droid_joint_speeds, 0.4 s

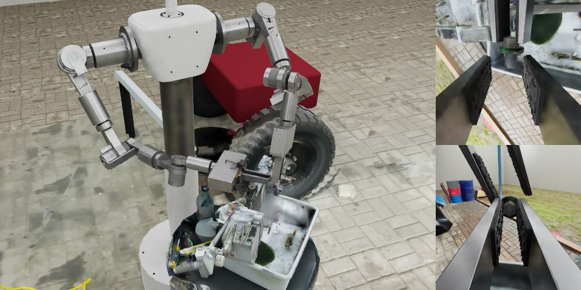R joints 118 -104 -101 -70 65 29 -69, 619 46 345, 75 67 0, 67 -75 0, 11. L joints -147 -100 136 -75 -35 97 82, 645 71 361, 25 -29 -93, -61 69 -38, 27. Camera 1541 -624 1254, -73 39 -57, 47 88 0

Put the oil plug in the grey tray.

[0.00, 0.00, 0.00, 0.00, 0.00, 0.00, 0.00, 1.00, 0.00, 0.02, 0.04, 0.03, -0.02, -0.05, 0.00, 1.00]
